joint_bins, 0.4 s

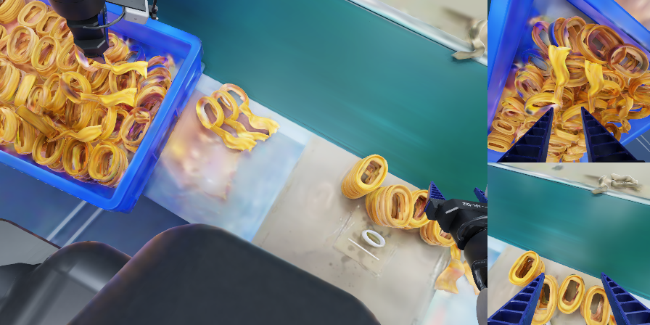R joints -1 -51 -10 -128 -51 66 -83, 424 -306 205, 72 22 -66, 30 -95 1, 81. L joints -62 83 -52 -83 88 90 127, 379 435 206, -4 5 -100, -82 -57 0, 40. Camera 143 -3 870, 22 11 -97, 44 -90 0

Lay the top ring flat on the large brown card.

87 116 163 132 123 186 159 193 128 128 128 128 128 128 128 100
